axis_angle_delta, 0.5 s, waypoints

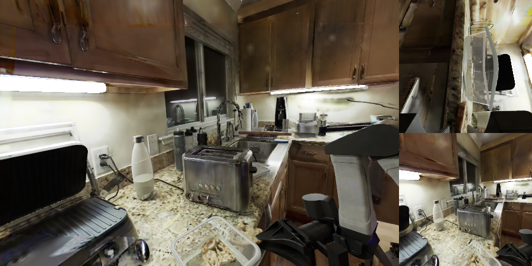R 378 -1 2, 68 72 -14, 15 5 99, 25. Camera 282 419 393, 56 -81 -18, -83 -56 -6

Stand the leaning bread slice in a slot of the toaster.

position: 0.7 0.3 -0.1; rotation: 0.25 0.48 -0.84 1.4; gripper: 2.7
